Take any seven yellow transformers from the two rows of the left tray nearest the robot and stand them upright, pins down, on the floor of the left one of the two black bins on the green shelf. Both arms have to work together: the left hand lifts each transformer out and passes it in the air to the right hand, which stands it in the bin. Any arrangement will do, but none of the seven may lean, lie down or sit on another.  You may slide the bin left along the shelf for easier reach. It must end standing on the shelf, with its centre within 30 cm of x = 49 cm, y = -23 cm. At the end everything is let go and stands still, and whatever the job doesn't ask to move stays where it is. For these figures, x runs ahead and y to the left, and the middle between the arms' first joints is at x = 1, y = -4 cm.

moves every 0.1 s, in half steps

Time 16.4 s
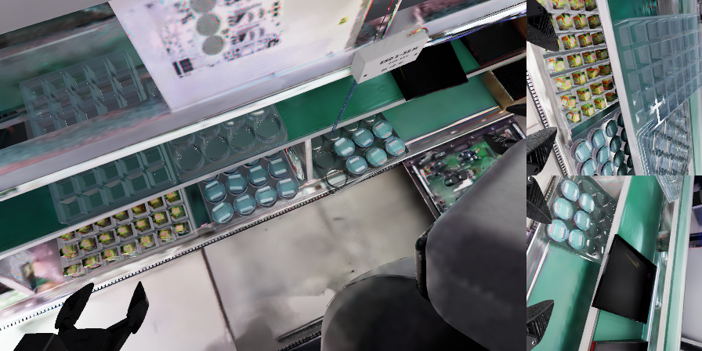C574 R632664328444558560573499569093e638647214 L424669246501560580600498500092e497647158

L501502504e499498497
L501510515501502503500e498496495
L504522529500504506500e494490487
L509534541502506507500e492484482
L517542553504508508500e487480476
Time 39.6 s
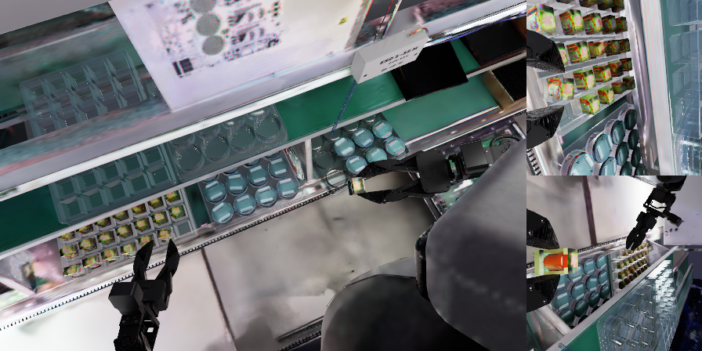C574 R551664289413549497491490599031e673622236 L434701267498550586600500503041e484635147

R583484820522596514490e446584498
R563486699512560508490e463554504
R590476695509564512490e453560513
R640468745509588522490e429578519
R610478675507562515490e447556517
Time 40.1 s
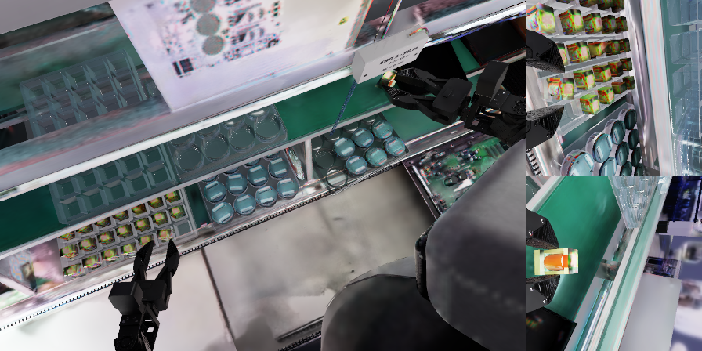C574 R577660357433536565564482575031e658640238 L434701267498550586600500503041e484635147

R610482639502556518490e444550525
R642494655498574525490e427560533
R654506646494576528490e419558541
R604510594493552525490e433542538
R560510553495530515490e456524527
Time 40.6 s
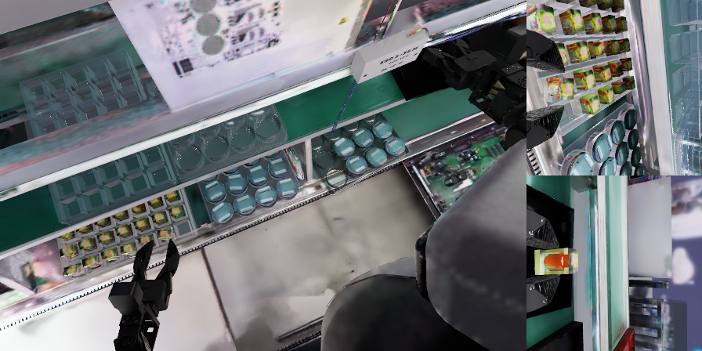C574 R607661386469530590595499533031e644652245 L434701267498550586600500503041e484635147

R522502523498512506490e481510512
R502498507
hold
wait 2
R497508509 L500506506500498500500
R493514519 L499514510
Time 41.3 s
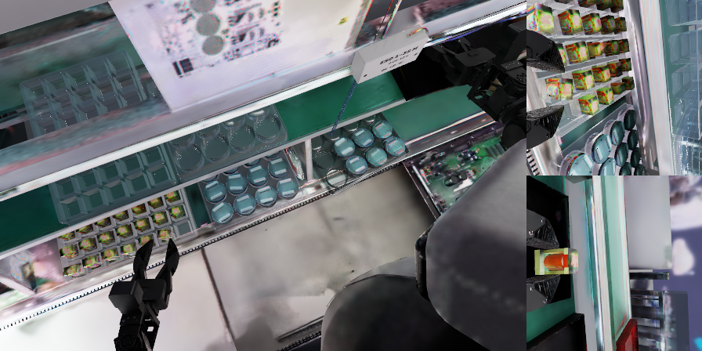C574 R608662389472530591596501529031e641653247 L434702268497550587600501503041e484635148

R493510514 L502514507
R493506514 L501514509
R493506519 L500512513
R495512515 L500514517
R497514509 L500514519
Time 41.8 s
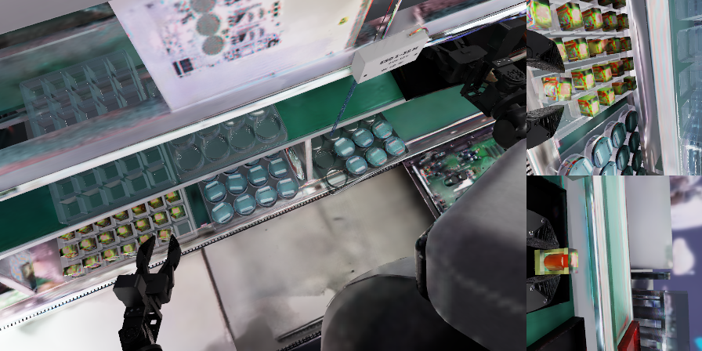C574 R607664393472530591596501529031e640653250 L434705271497550587600500503041e483638150

R496514505 L500512519500498500493
R497510503 L498512516500498500493
R497504501502500501514 L499508508500500500478
R498502499502500501511 L499506502498500499481
R497502497500500500509 L500502500498500499487
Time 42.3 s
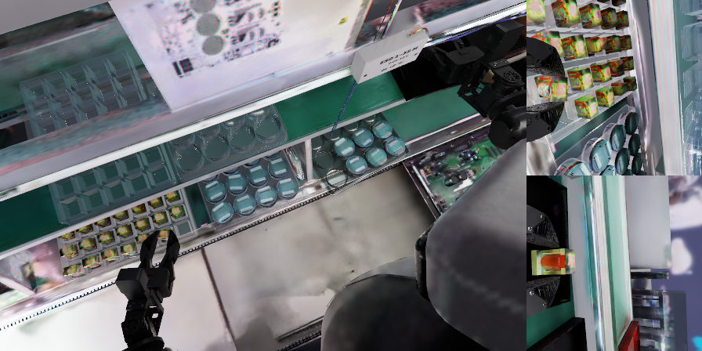C574 R607665394472529592596501529039e639653250 L434706273497550587600500504031e483639153

R499506497 L500502500500500500488
R499506497 L501502498500500500488
R499504497 L501502498500500500488
hold
R499502496 L500490500
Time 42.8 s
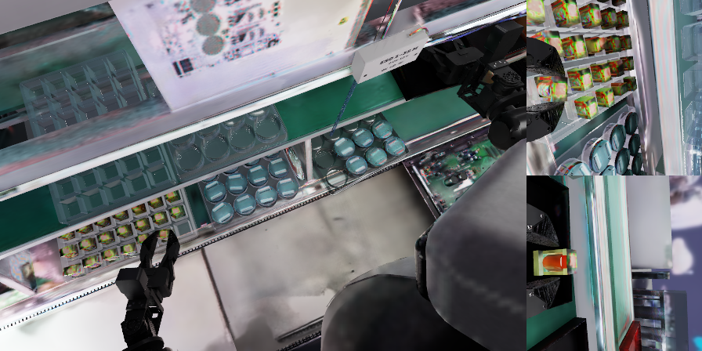C574 R607666393472529591596501529040e639653250 L434706273497550587600500504031e482639152

R500500494 L500478500
R503498492 L500466500
R504496495 L499472502
R504496495 L497474501
R504496495 L498474499
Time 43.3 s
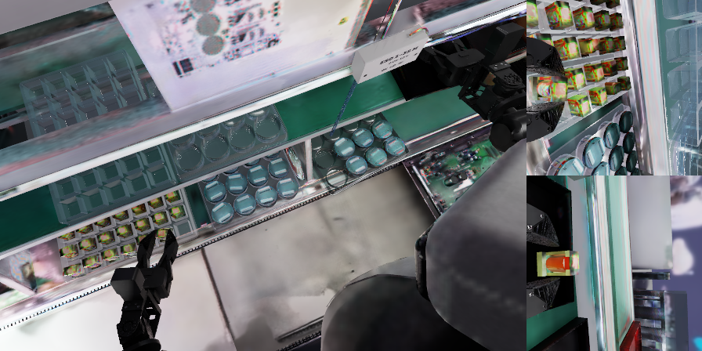C574 R607666392472529591596501529040e640653249 L434701273497550586600500504031e482637151

R505496493 L499472502
R505496493 L499476502
R502496494 L499478502
R504498495 L498480499
R504498495 L498480499
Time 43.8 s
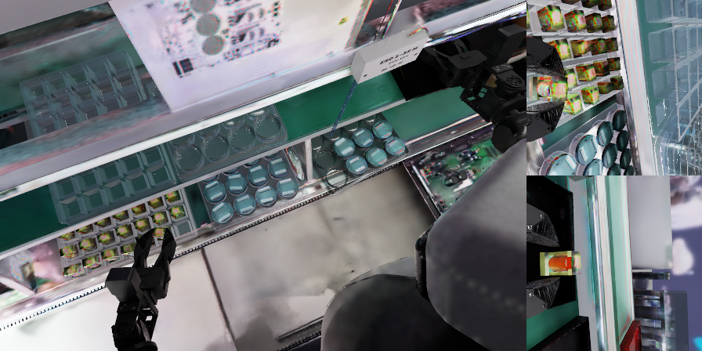C574 R608665390472529591596501529040e640653247 L434696273497550586600500504031e482636149

R504498495 L497482501
R501496498 L497488501
R503490492 L498482499
R505484485 L500472500
R509482482e516492485 L499464502
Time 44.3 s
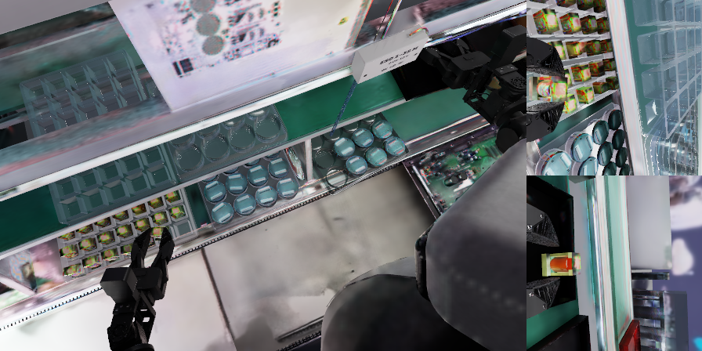C574 R608663388472529591596501529040e641653245 L434692273497550586600500504031e482635148

R510486484e515492486 L497468501
R507492492 L497482501
R503496497 L497492501
hold
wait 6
L518498510501504498490e499502504
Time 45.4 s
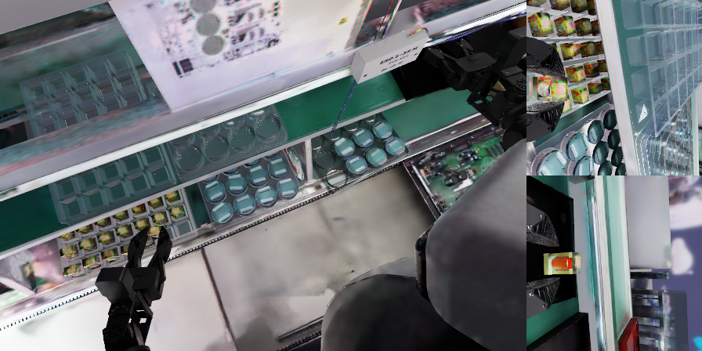C574 R609662386472529591596501529040e642652244 L434689274497550587600500504031e481634148

L569492539504520495490e492510512
L640480573509540493490e481518523
L705462592512558489490e473524535
L753448584515570488490e466528543
L779434557517578489490e462528548
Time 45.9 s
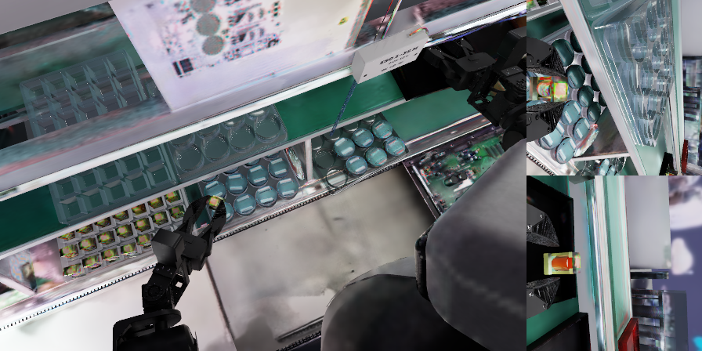C574 R609662386472529591596501529040e642652244 L478681290538542582592495460031e476639155

L789428516516584491490e460526552
L775426473513584492490e460522554
L745430437512580496490e461516550
L705440414511572498490e465512545
L658452408507562498490e471508539
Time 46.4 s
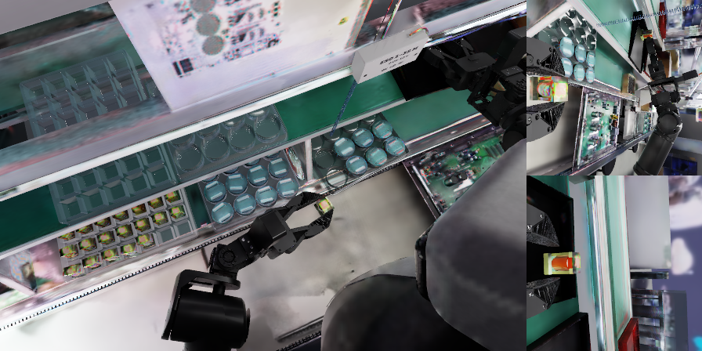C574 R609662386472529591596501529040e642652244 L538665279584533543546499411031e467643166

L610466418504546499490e477506530
L563478448504528499490e485502518
L528492476503512499490e495502509
L506498494
hold
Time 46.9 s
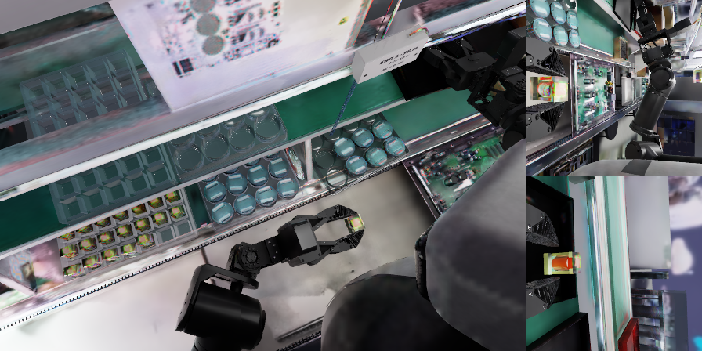C574 R609662386472529591596501529040e642652244 L549661270591531529530501405031e464643169

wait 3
R494496494501494498500e510494497
R470488470503480491500e534480487
R434480434507458479500e563460473
R391488389506436470500e586436467
R355508336501420466500e598414469
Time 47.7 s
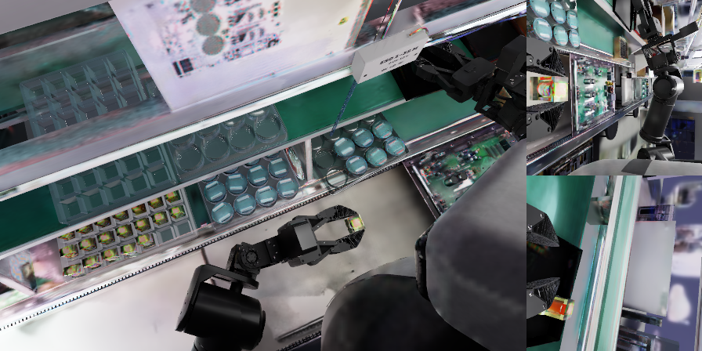C574 R592658370446532578578485560040e656642239 L549661270591531529530501405031e464643169

R330528278492404468500e599396478
R331546223483394471500e590388492
R359548187478394477500e576386506
R426530302485438488500e542432507
R455522306482442491500e531442515
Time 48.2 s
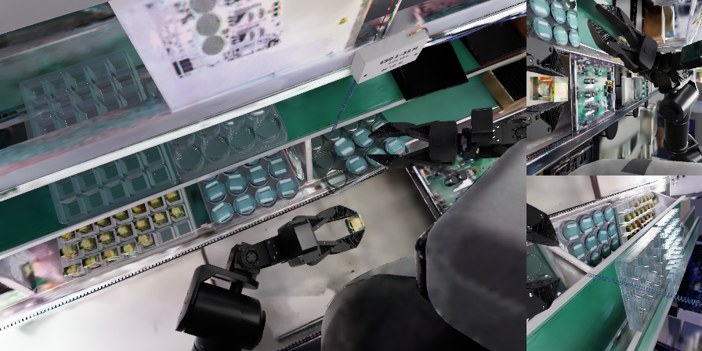C574 R559665309415550515509486599040e674619238 L549661270591531529530501405031e464643169

R461510259477428492500e530434528
R471498258474430495500e527436531
R493496351482458496500e513462522
R500498441494482498500e506486508
R501500485
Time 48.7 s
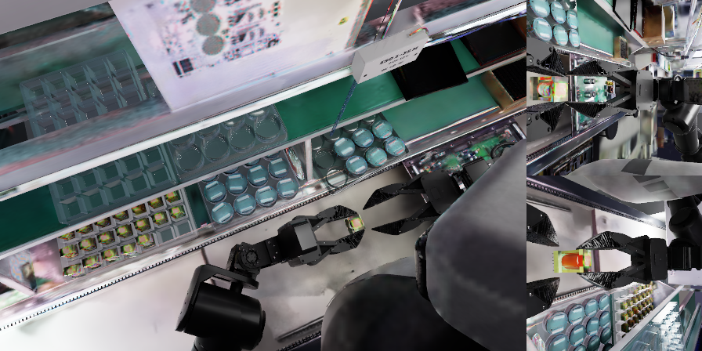C574 R555665271419553475470499596040e679609244 L549661270591531529530501405031e464643169

hold
hold
hold
R491506495 L509502503498500499490
R481512493 L518502504499502497490
R479514495 L519498507
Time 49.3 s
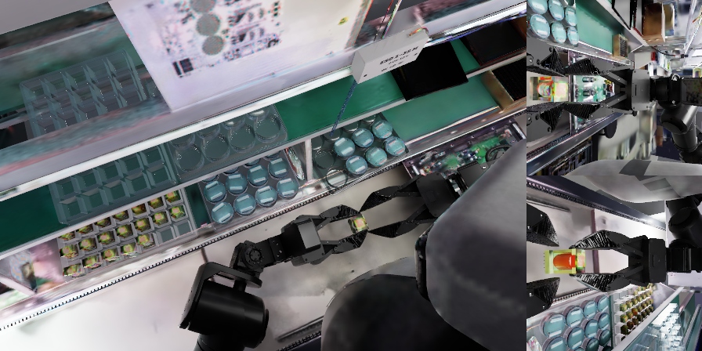C574 R553666270419552475470499595040e679609246 L551661270591531528529500404031e464644170

R480512495 L516498508
R490508499500500500477 L509498505
R497502501500500500477 L503498503
R501500503500502500483
R499500502500502500488
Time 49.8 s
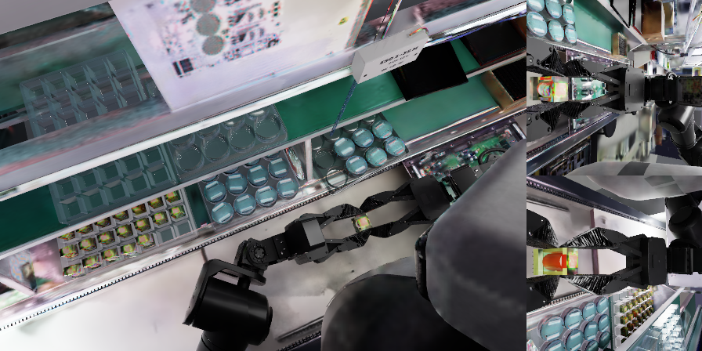C574 R551668269419552475470500595031e678610249 L553661270591531527528500404031e465645172

R499500502500500500488
R499500502500500500488
R499500502 L499498502500498500514
L500496500500500500512
L494490498500500500510
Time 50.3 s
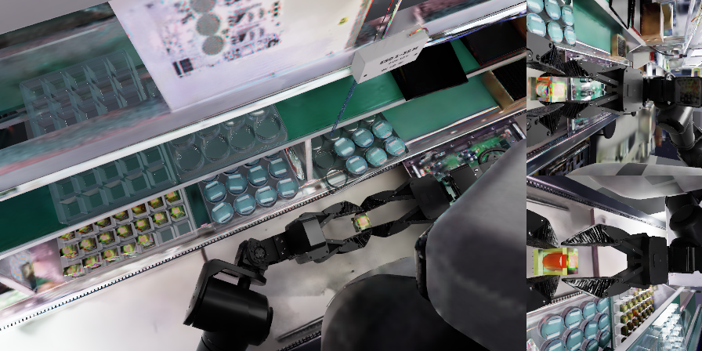C574 R551668270419552475470500595031e678610249 L553660271591530528529500404039e465645172

L491488497
Re503492510 L489488496
Re503490510 L489490494
L489490494
L491492495
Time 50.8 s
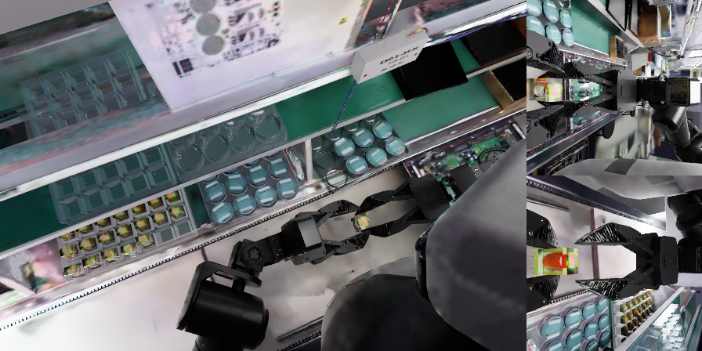C574 R551668270419552475470500595031e678609250 L551657270591530528529500404041e464644171

L493494495
R500494500 L493488495
R500486500 L493478495
R500482500 L491474495
R498484499 L492478497
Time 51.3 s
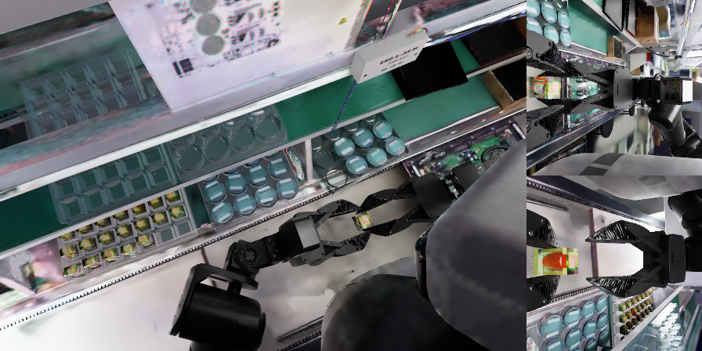C574 R551665270419553475470500596031e679609249 L550652269591530528529500404041e464644171

R499492497 L494490498
R499496497e502492505
Re502492507
hold
hold
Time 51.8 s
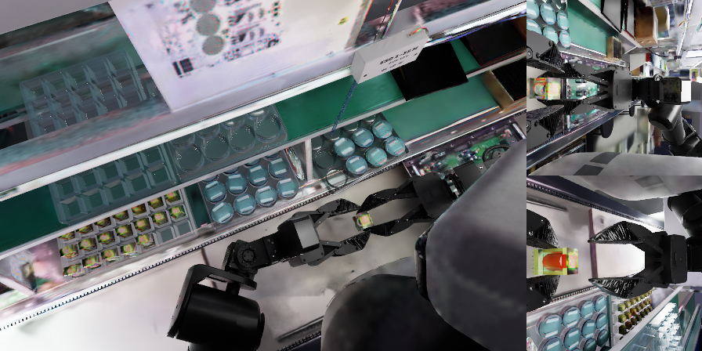C574 R551665270419553475470500596031e679608250 L549651269591530528529500404041e464644171

hold
L489506513498494499500e503500497
L457522548497476497500e514500486
L407546594494450494500e526498469
L346574617489428494500e539494456
L280602613486412497500e547490447
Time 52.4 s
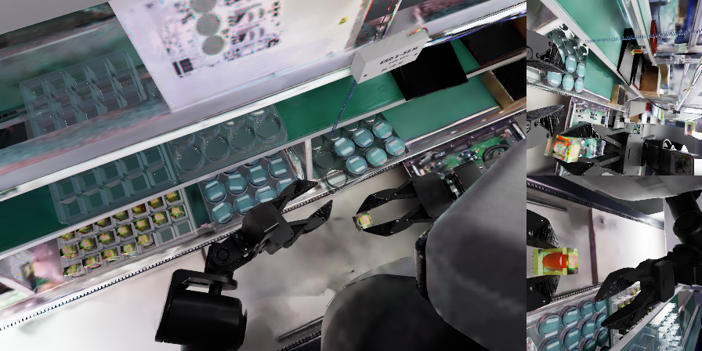C574 R551665270419553475470500596031e679608250 L532658285579528554557496418041e468643166

L219628579483400500500e554482438
L315588532487438500500e533486461
L294596488486434504500e534482459
L215612447484410509500e547472447
L292598441483436507500e533478461
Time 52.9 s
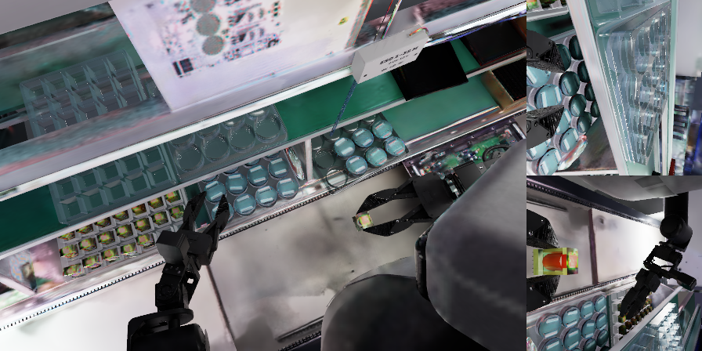C574 R551665270419553475470500596031e679608250 L466687291519540590598491483041e479638153

L308580406483442507500e531478466
L274574371483430511500e537474462
L339564392484452509500e525480473
L389538407489466507500e517484481
L412522426494472506500e514488486
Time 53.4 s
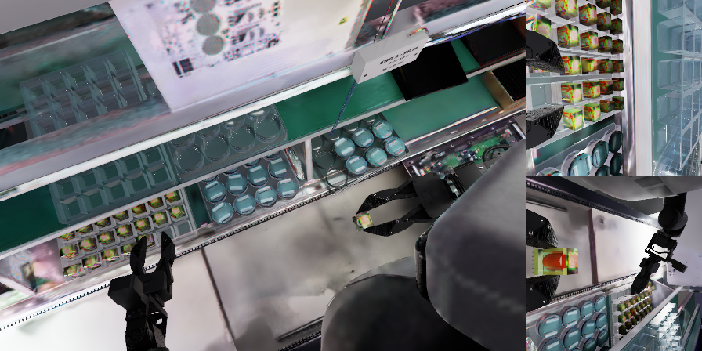C574 R551665270419552475470500596031e679608250 L427699268479549585597499525041e485634147

L445522446494482504500e510492491
L488506487
L497502497
L499504497
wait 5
R501502522502506501490e498504493
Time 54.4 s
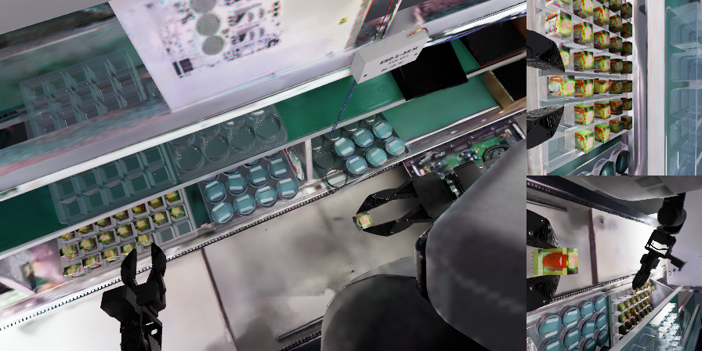C574 R551665270418552475471500596031e678609249 L423701264474550583596500530041e486633146

R498506582510526501490e493520483
R504506667518552502490e485544469
R522498737521574505490e474566461
R551484781524590511490e461586461
R587470792522598514490e444600467
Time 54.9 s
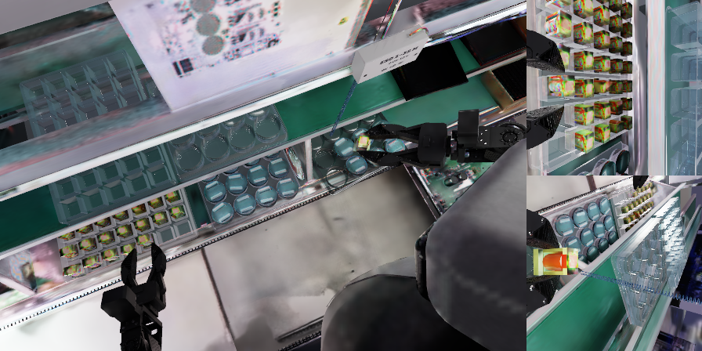C574 R555665315417550525521485597031e674620242 L423701264474550583596500530041e486633146

R618464776519600519490e428608476
R637468742511598523490e412610490
R638482696503590527490e404602506
R619494649499576525490e403586516
R590506606494560523490e411570524
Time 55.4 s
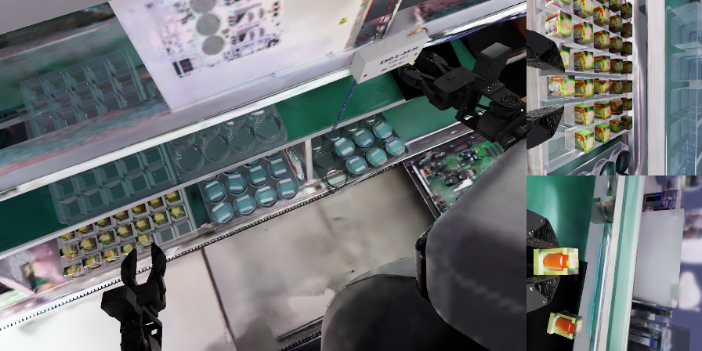C574 R589661371459535584588490547031e653645240 L423701264474550583596500530041e486633146

R558510569493542519490e425550524
R530506540498524512490e454528516
R511502517500510506490e480512508
R501500504
hold
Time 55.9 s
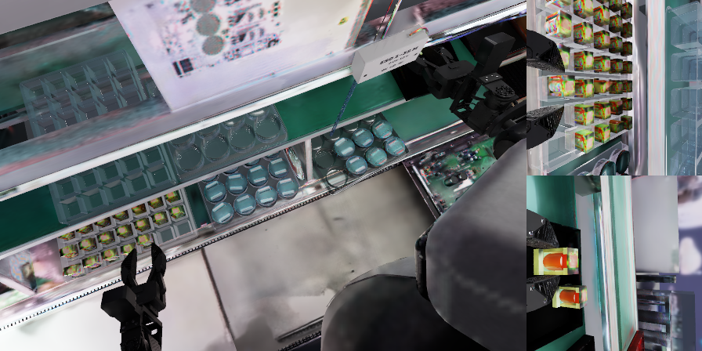C574 R597662380473534590596500529031e643652243 L423701264474550583596500530041e486633146

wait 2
R497506508 L495500502500494500500
R495512513 L490502505500490500500
R493512514 L496506511501494498500
R493508513 L497510514
R494506511 L495512513
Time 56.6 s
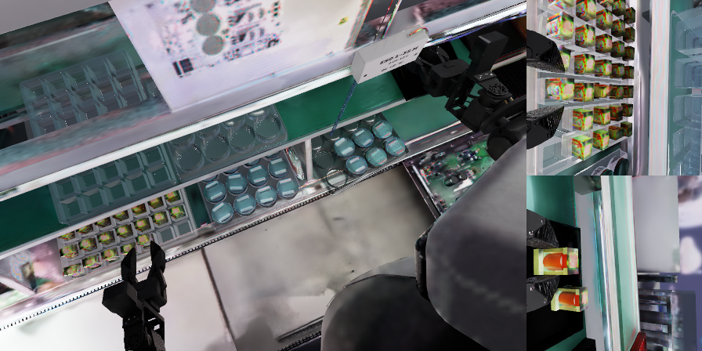C574 R596665383473534590596500528031e642652245 L421703265471550582594500534041e486635148

R496506511 L495514513
R497510509 L496512518
R497514508 L495512520
R497514503 L495508520500500500494
R497510501 L496508518500500500494
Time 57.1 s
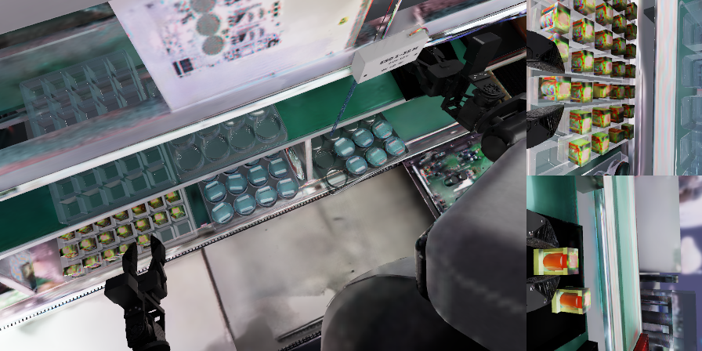C574 R595667384473534590596500528031e641653246 L420706269470550581594500534039e485638151

R497504501500500500514 L498504512500500500478
R499502502498500499511 L501502504500500500481
R500500500500500500509 L499500502499500502486
R500500500 L500500500500502500488
L500500500500502500488
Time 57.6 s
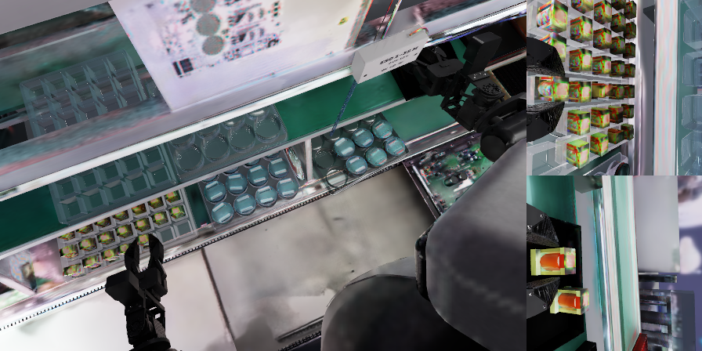C574 R595667385473533590596500528040e641653246 L420706270470550582594500534031e484639151

R499506497 L500500500500500500488
R501504498
R501502496 L500488500
R502500494 L500476500
R503496492 L499466502
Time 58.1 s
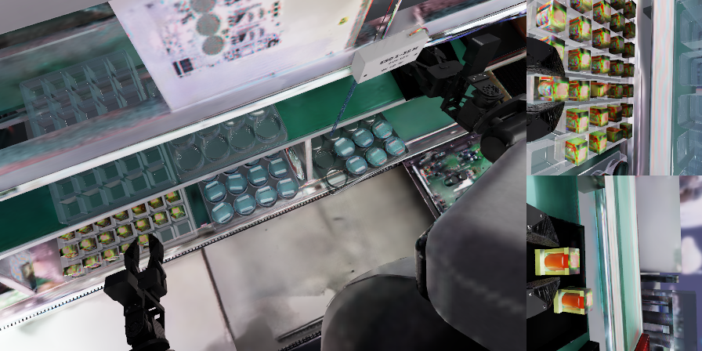C574 R595668384473534590596500528040e641653246 L420704270471550581594499534031e484638151

R502494494 L497470503
R504492489 L497472501
R505490485 L498472499
R506490483 L497470501
R505490485 L497472501
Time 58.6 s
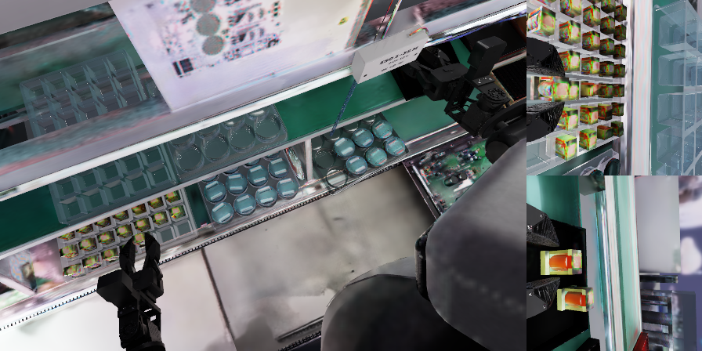C574 R596666381473534590596500528040e642652243 L420698270471550581594500534031e484636149

R505492487 L497474501
R506492489 L497476501
R506492489 L499478502
R505494493 L499484502
R503486491 L499480502
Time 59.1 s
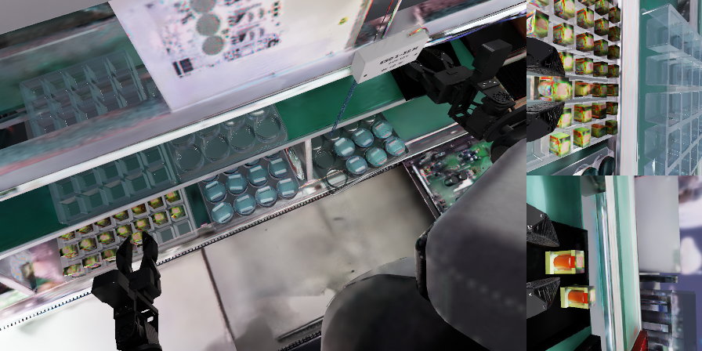C574 R597665378473534590596500528040e643652241 L420695270471550581594500534031e484635148

R505478485 L497474501
R506472483 L497468501
R509474482 L497470501
R507478487 L497476501
R504488495 L497486501
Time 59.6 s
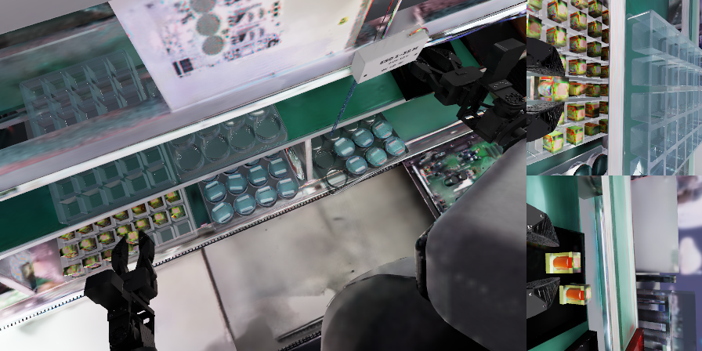C574 R598660374473534590596500528040e644651238 L420689270471550581594500534031e483634147

R503494499 L499494502
L500496500
L500496500
L499496502
L499496502
L499496502
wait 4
L516498510501506498490e497502501
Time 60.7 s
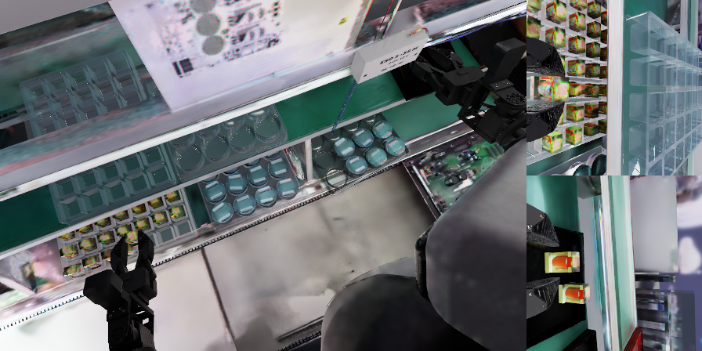C574 R598660374473534590596500528040e644651238 L420688270471550582594500534031e483634147

L557496537503518497490e494506506
L612490572506536494490e490514516
L672482595512554489490e487522525
L718470599515566488490e483526530
L754460586515576488490e482528534
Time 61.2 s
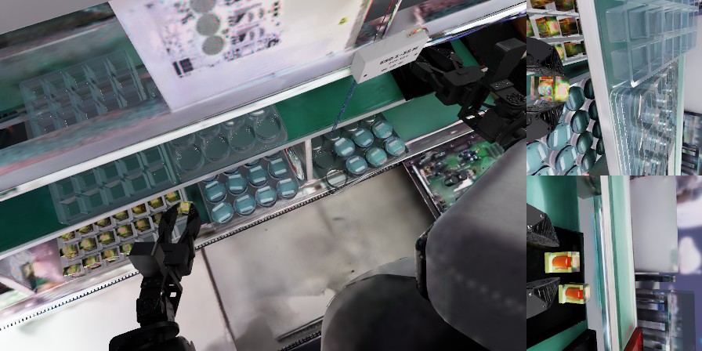C574 R598660374473534590596500528040e644651238 L459684289511544589599492491031e480637152

L777448558517582489490e480528538
L781440521516586491490e480526539
L772438482513588492490e478524539
L743438449513584494490e480522539
L710446422512578496490e482518534
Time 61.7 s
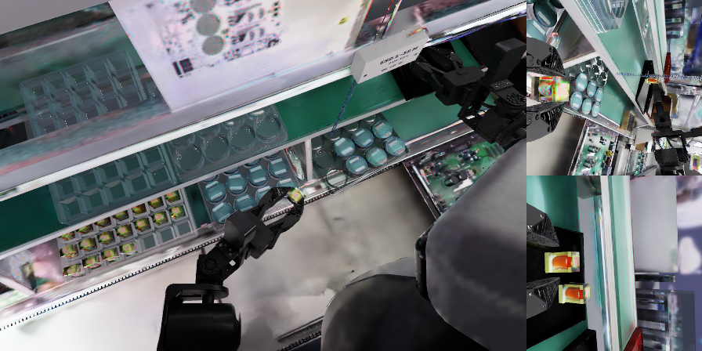C574 R598660374473534590596500528040e644651238 L519671288569533565570491429031e475643160

L674454411510568497490e483514530
L633464413509558499490e486510527
L591474428506544500490e489508519
L550486456502526501490e493504513
L521494482500510500490e498502506
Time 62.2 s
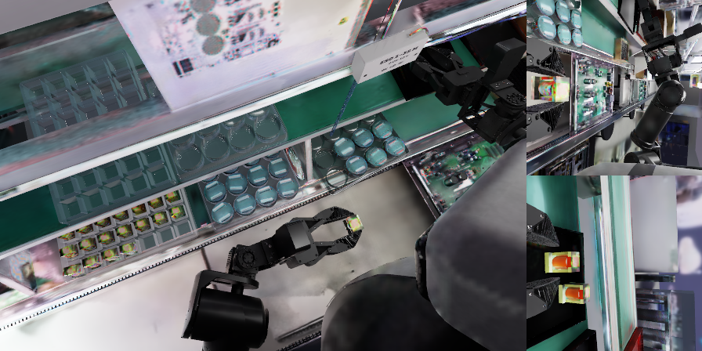C574 R598660374473534590596500528040e644651238 L549663269591529529532496405031e472646166

L506498496
hold
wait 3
R495500496501496498500e506496502
R479494486502486494500e522486497
R458490468504472489500e544472495
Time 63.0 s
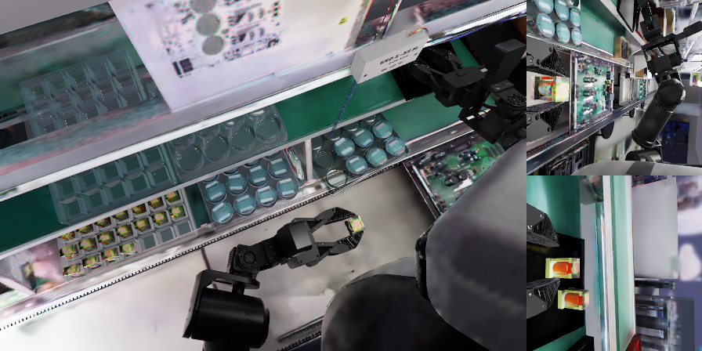C574 R597659373470534589595499532040e646650237 L549663269591529529531496405031e472646166

R435490445505458485500e563456491
R413500416505444480500e574440490
R393512383501432479500e580426497
R382526348495422479500e581416505
R384536314491416478500e575410516
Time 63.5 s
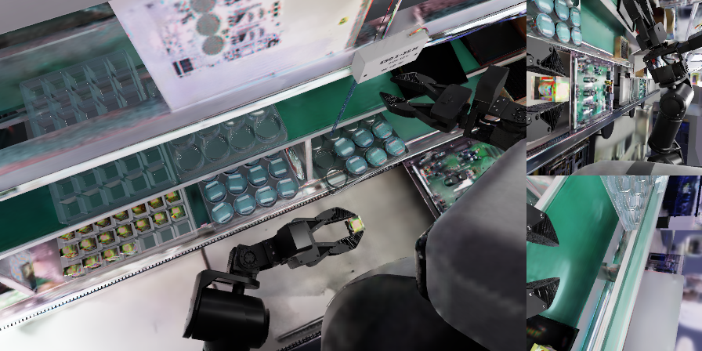C574 R570659344429540558557484580040e665632237 L549663269591529529531496405031e472646166

R397542283486412480500e568408524
R417542262481412483500e556410533
R445538260478416484500e544418539
R472526274477424488500e532430541
R493516304480436491500e522442540
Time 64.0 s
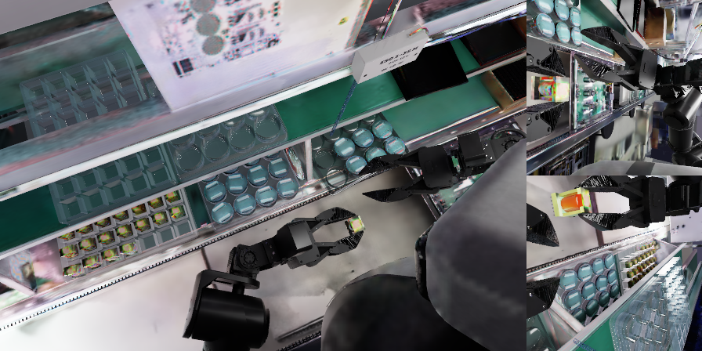C574 R554666287416554490487497599040e677613245 L549663269591529529531496405031e472646166

R504508351483450494500e514458533
R508502407489470496500e508476520
R505502463496488499500e502490507
R503502491
hold
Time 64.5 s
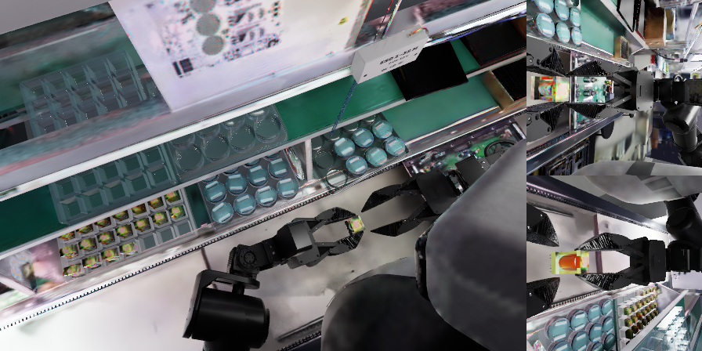C574 R554667270421554472468503595040e679608249 L549663269591529529531496405031e472646166

hold
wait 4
R491506497 L506500500499498496490
R481512493 L512500502498498493490
R479512493 L516500503
R481512493 L517498506
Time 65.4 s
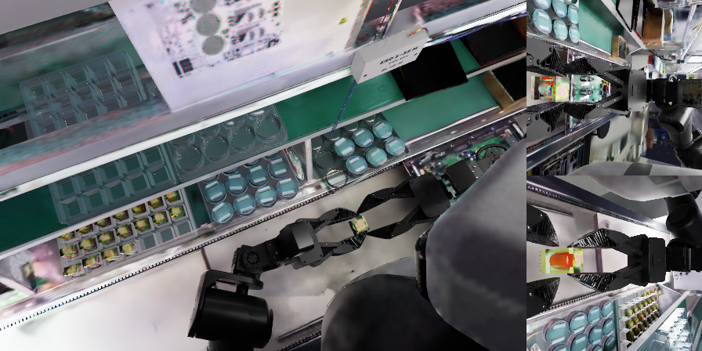C574 R552669269421554472468503595040e678608254 L552663269592527529532494405031e473646166

R491506497500500500478 L509496505
R498502499500500500478 L504496501
R499500502500502500483
R499500502500502500488
R499500502500500500488
